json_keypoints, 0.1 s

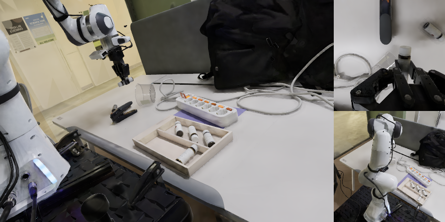R 514 312 147, -1 0 -100, 10 100 0, 24. Camera -19 -620 373, 56 73 -38, 68 -67 -29
{"arm": {"points": [514.9, 311.6, 266.9, 511.9, 290.3, 146.8, 516.1, 333.8, 146.9]}}

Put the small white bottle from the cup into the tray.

{"arm": {"points": [518.3, 246.0, 264.1, 517.2, 235.6, 144.2, 516.7, 255.7, 144.1]}}
